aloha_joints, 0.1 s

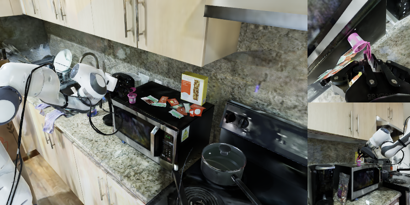R joints -22 -8 6 -125 -54 173 101, 667 -139 376, 78 -33 -53, 62 55 56, 16. Camera -332 -715 925, 80 35 -48, 40 -92 0
[-0.376, -0.137, 0.105, -2.179, -0.935, 3.012, 1.763, 0.18]

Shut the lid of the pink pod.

[-0.376, -0.137, 0.105, -2.179, -0.935, 3.011, 1.763, 0.19]
